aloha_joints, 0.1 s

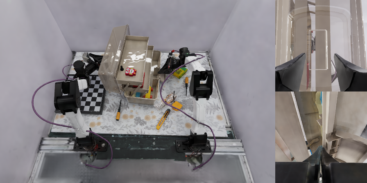R joints 2 137 113 -48 -64 23, 468 -125 117, 11 90 -42, -7 -42 -91, 0. L joints 7 110 59 54 49 -94, 485 215 218, 75 -66 4, 0 5 100, 59. Camera -190 -3 947, 52 3 -86, 1 -100 -2
[0.124, 1.926, 1.025, 0.939, 0.850, -1.641, 0.65, 0.043, 2.383, 1.978, -0.831, -1.120, 0.398, 0.00]

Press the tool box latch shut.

[0.124, 1.931, 1.022, 0.946, 0.850, -1.652, 0.17, 0.043, 2.404, 1.962, -0.842, -1.024, 0.370, 0.00]
